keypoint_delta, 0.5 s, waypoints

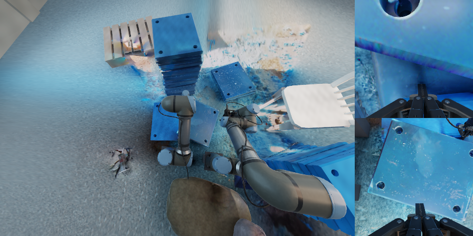R 359 931 262, -37 93 3, 8 0 100, 1. L 25 1237 568, 0 100 1, -13 1 -99, 0. Camera 1317, -6 95 30, 100 6 0

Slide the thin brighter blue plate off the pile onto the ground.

R500500500500500504500500495 L489500486499499494500499503
